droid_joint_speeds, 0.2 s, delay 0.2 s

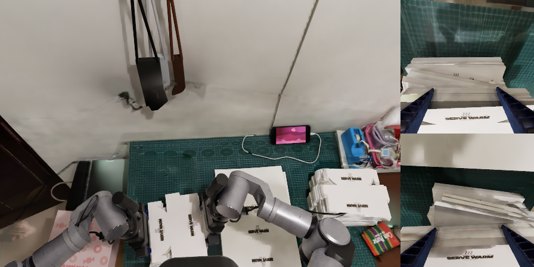R joints -59 -46 50 -104 -75 82 57, 340 -58 114, -2 23 -97, -99 -10 0, 103. L joints -40 52 -34 -117 70 89 -64, 319 127 112, 1 -22 -97, 99 10 -1, 103. Camera 57 -22 1236, 50 -3 -87, -6 -100 1

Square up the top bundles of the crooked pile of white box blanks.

[0.14, -0.14, -0.02, -0.37, 0.11, -0.02, 0.44, 0.00, -0.08, -0.03, -0.04, 0.06, 0.07, 0.03, 0.23, 0.00]
